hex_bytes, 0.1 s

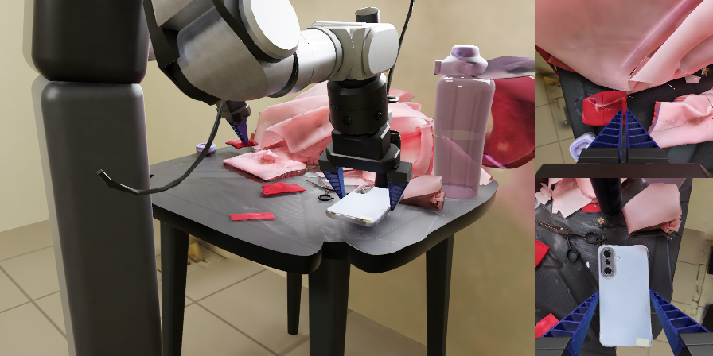R 176 287 799, 21 91 37, 85 1 -52, 90. L -58 285 1260, 37 91 21, 50 0 -87, 8. Camera 330, 0 29 96, 100 0 0

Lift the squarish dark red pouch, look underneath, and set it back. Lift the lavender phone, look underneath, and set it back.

7CA8098728008008005327DF80C860800800800FFF
